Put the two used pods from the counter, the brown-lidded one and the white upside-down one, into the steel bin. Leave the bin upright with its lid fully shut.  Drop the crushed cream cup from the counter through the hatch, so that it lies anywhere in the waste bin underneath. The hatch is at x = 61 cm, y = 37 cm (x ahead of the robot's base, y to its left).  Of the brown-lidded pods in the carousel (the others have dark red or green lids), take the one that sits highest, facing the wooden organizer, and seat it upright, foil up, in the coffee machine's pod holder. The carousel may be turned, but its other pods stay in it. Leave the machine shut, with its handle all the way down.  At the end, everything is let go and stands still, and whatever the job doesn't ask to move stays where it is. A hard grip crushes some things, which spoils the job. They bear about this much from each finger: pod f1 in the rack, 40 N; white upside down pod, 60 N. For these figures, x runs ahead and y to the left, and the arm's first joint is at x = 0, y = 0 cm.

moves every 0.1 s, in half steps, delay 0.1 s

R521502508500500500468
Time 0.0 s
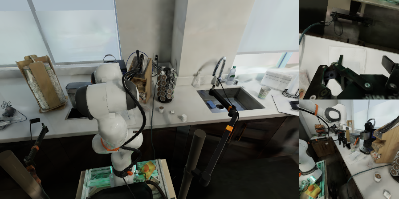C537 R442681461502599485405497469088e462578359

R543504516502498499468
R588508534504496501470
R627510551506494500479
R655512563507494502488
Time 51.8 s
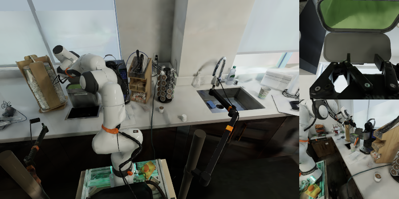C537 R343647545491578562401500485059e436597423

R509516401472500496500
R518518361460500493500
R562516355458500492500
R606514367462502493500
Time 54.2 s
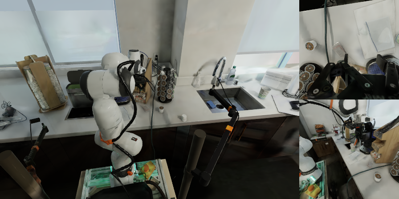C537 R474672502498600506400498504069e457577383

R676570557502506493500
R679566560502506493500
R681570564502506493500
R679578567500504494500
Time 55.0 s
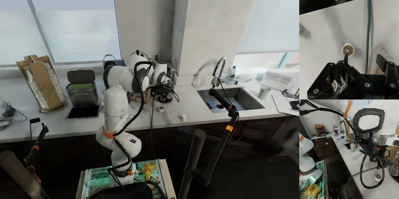C537 R519695506498600505401497513069e472583403

R546546547502496493500
R532518543504496493500
R524502539504496493500
R523498535504496493500
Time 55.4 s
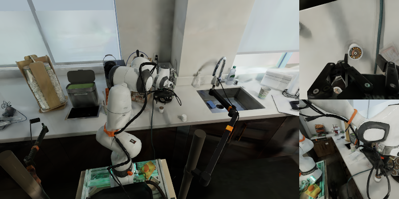C537 R523703508497600505401497512069e476587409

R521500533504496493500
R520502532504498493500
R519504528502498493500
R512506519
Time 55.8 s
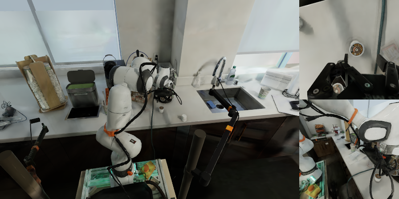C537 R525702510499600506401498512069e476587410

R506506513
R502504508
hold
hold
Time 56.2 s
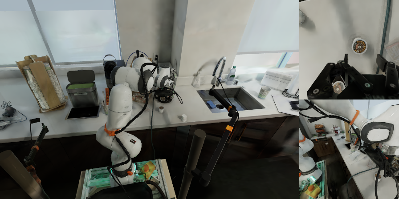C537 R526703513501600506401500510069e477588412

R499496496
R499496496
R498498494
R498498494
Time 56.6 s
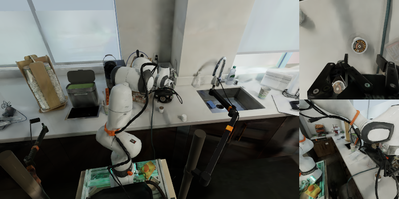C537 R526703513501600506401500511069e477589412

R498498494
R498498494
R496498495
R496498495
R496516495
R496536495
R496562493
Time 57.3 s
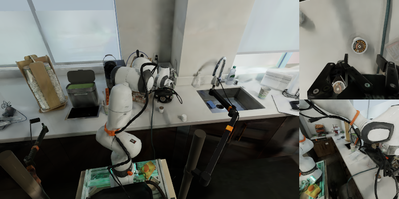C537 R526704513501600506401500511069e477589412

R496584495
R499586498
R500580500
R501564502
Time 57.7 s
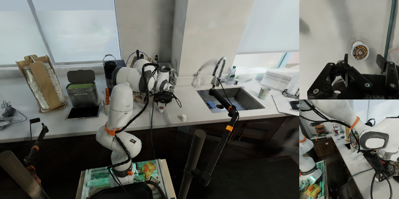C537 R526713511501600506401500511069e478590414

R501552504
R501542504
R501538504
R501530502
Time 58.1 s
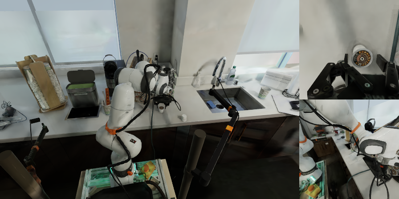C537 R526720511501600506401500511069e480593417

R501522502
R501516502
R501512502
R501510502
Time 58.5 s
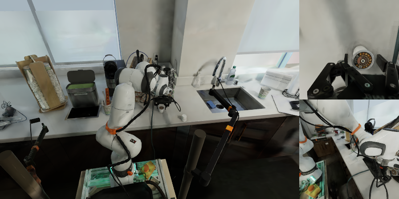C537 R526722512501600506401500511069e480594418

R501510502
R501510502
R500508500
R500506500
hold
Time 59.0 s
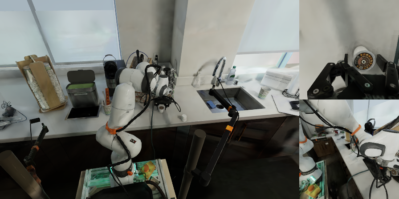C537 R526723512501600506401501511069e480594419

hold
hold
hold
R498498501501500502460
R498498501501500502460
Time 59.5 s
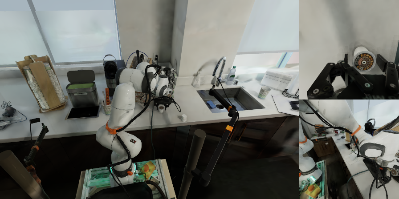C537 R526723512501600506401501511068e481594419

R498498501501498502460
R500498500500498500460
R500498500500498500460
R500498500500500500460
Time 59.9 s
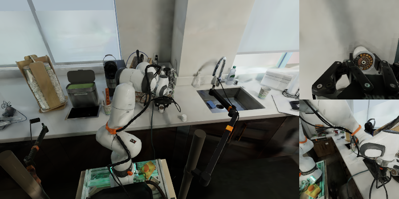C537 R526723512501600506401500511048e481594419

R500498500500500500460
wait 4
R498474499
R495450497
R486400494
R477356486
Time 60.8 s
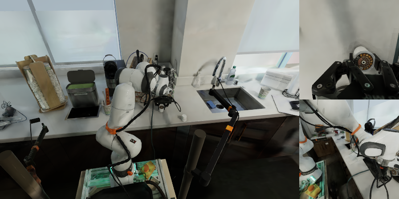C537 R526721512501600507401501511048e480593417

R448330480497498503490
R425322475
R386346470498498501490
R358376468498498501490
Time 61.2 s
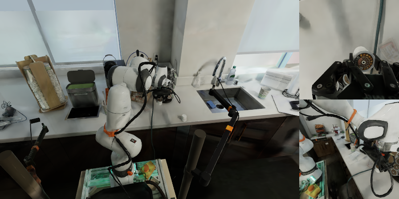C537 R520698512501600508400500508048e474586408

R334408463498496501490
R326428457496496499490
R327434455496496499490
R331434453498496499490
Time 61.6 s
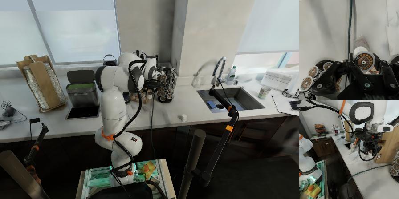C537 R496682511499600509400499503048e465580396

R335432454498498499490
R336432456498498499490
R337432458497498497490
R337432460497498497490
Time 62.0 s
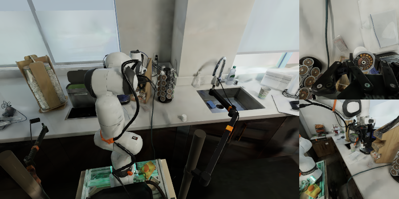C537 R469672508498599510400499498048e458578386

R337438466499500498490
R337442474499500498490
R337450485
R333454495498504501490
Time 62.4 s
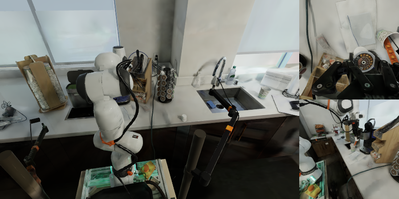C537 R446664505498599512400499494048e455577379

R331460508498506501490
R328468519499508502490
R328480534497510503490
R327490544497512503490
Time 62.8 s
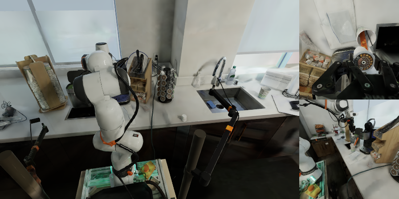C537 R416656504496599515400497493048e452577380

R330496554497514503490
R330500560499514502490
R329500563499514502490
R326500566501514502490
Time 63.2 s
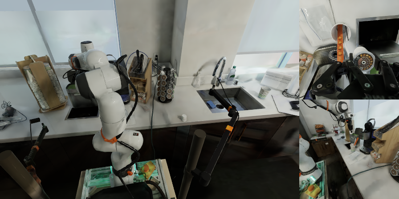C537 R389655507493598516400493496048e449579391

R324500568501514504490
R322500569501516504490
R359504572497516503490
R392508577494518502490
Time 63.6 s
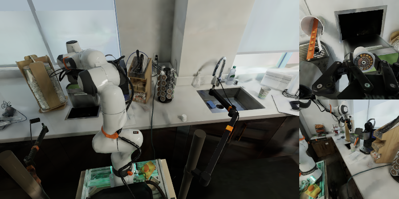C537 R362655513490598519401490499048e444585407

R421512583492520500490
R435512587492520500490
R472524607488524502490
R505536626482530501490
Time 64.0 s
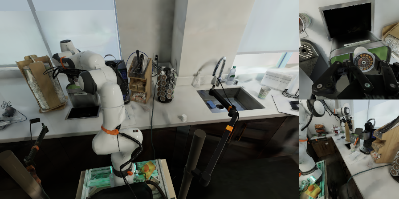C537 R349657521489598516401488505048e436596421

R526538620484528501490
R530534606485526500490
R518524572491518499490
R507510544495514497490
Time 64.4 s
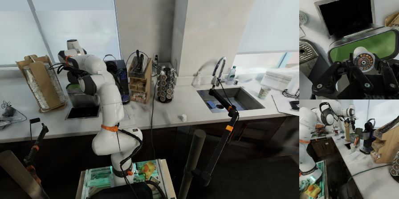C537 R351662535488599509402487515048e430609433

R503500524499510496490
R507496517501508496490
R515496514501508496490
R521500514500508494490
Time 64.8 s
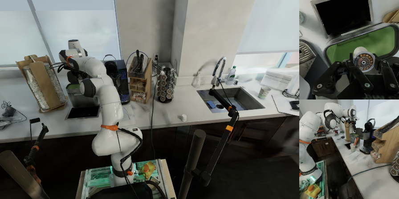C537 R349662537487599508402486516048e427616436

R517500516501508496490
R510496514501508498490
R503494510
R499494504
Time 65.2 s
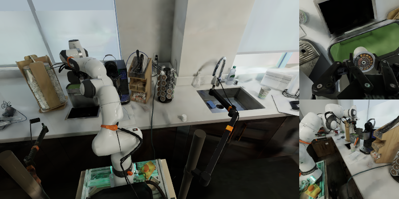C537 R352663539490599508402489519048e426618437

R498494501
hold
hold
hold
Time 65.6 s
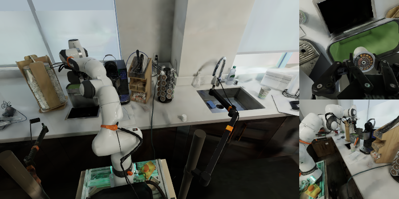C537 R352662539490599509403489520048e425619437

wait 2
R500522500
R497544503
R494576506
R488600510
R487614512
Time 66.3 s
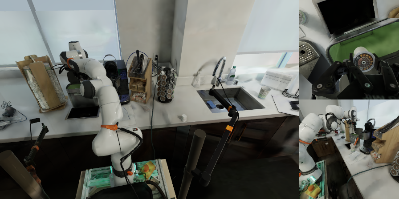C537 R351668540491599508403490520048e425619438

R489620512
R491616511
R493614511
R493602511
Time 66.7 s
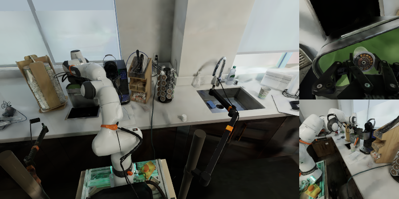C537 R349683541492599508402490520048e426622439

R495594510
R495576510
R494562508
R494552506
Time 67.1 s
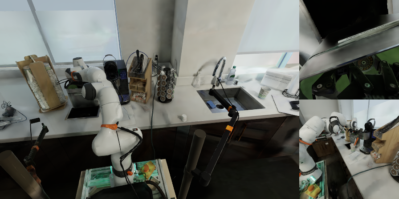C537 R348699542492599507402491520048e425626441

R494548506
R494546506
R494544506
R493530504
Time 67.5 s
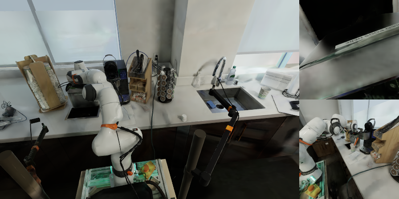C537 R348707543491599507403490520048e425629442

R495518504
R495506504503500503514
R497500503503500503514
R497500503503500503514
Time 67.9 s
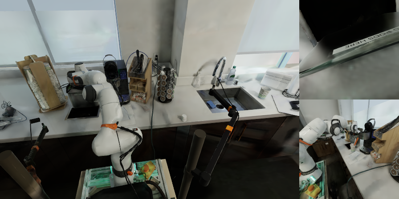C537 R348710543491599507402490520051e424630443

R497500503503500503508
hold
hold
R503502497
